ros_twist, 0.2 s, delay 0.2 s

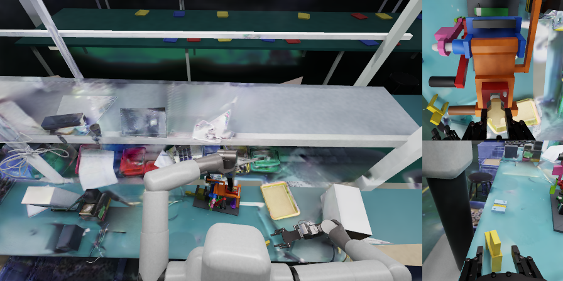R 195 -269 103, -17 94 -31, 98 18 1, 42. L 421 -55 226, -4 -18 -98, 99 -16 -1, 26. Camera -52 57 1192, 63 0 -77, 2 -100 1

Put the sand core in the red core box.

right_twist: {linear: {x: 0.000, y: 0.000, z: 0.000}, angular: {x: 0.00, y: 0.00, z: 0.00}}
right_gripper: {position: 0.040}
left_twist: {linear: {x: 0.000, y: 0.000, z: -0.014}, angular: {x: 0.00, y: 0.00, z: 0.00}}
left_gripper: {position: 0.000}
